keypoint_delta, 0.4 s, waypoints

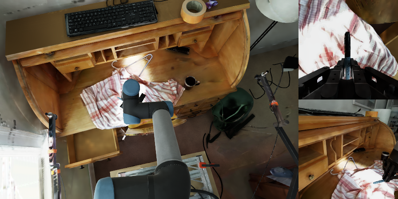R -135 948 319, -20 97 10, -48 -1 -88, 11. Camera 1260, 0 94 33, 100 0 0

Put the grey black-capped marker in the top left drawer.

R396515360517502493517502519
